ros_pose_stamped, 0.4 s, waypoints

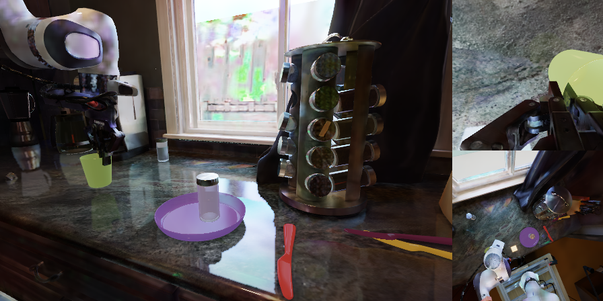R 381 156 94, 1 12 -99, 4 99 12, 3. Camera -36 -393 252, 88 41 -23, 42 -91 -3
pose: {position: {x: 0.3815, y: 0.1561, z: 0.0938}, orientation: {x: 0.022, y: 0.998, z: 0.063, w: 0.001}}
gripper: {position: 0.0034}

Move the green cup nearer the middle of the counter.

pose: {position: {x: 0.3803, y: 0.1489, z: 0.0778}, orientation: {x: 0.018, y: 0.998, z: 0.058, w: 0.002}}
gripper: {position: 0.0001}
